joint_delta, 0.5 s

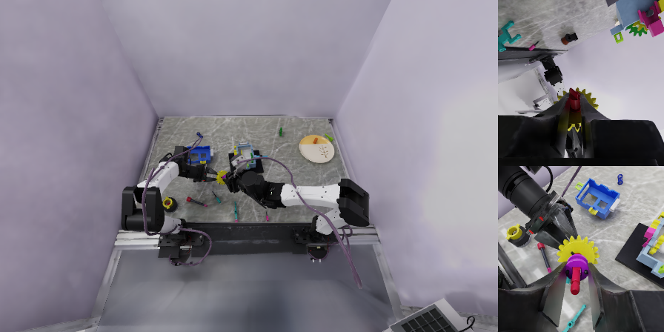R joints 70 84 51 16 23 14, 203 94 204, 66 70 -27, 69 -71 -13, 29. L joints -3 80 47 -42 53 -77, 232 136 155, 11 -81 -58, 89 -18 42, 13. Camera -196 22 937, 53 -3 -85, -2 -100 2

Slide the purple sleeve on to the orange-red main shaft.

R499503498506497499471 L498500500500500500487
